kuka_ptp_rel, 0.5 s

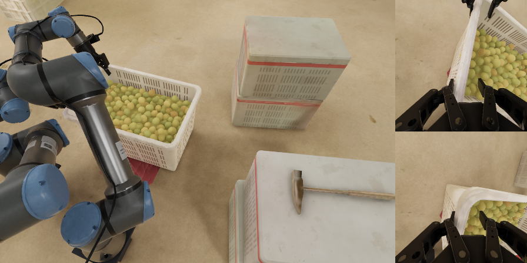R joints -43 -139 -49 -103 75 34, 526 299 277, 5 -43 -90, 45 -79 40, 56. L joints -37 -31 -156 -76 59 29, 307 245 288, 51 -12 -85, 46 -80 39, 56. Camera 42 -585 1073, 48 32 -82, 56 -83 0

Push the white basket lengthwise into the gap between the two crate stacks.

R: PTP_REL {A1 0.45, A2 -0.68, A3 0.71, A4 -0.19, A5 0.41, A6 0.12}
R: GRIP(56.4)
L: PTP_REL {A1 2.14, A2 1.00, A3 0.19, A4 -2.19, A5 0.24, A6 2.43}
L: GRIP(56.2)
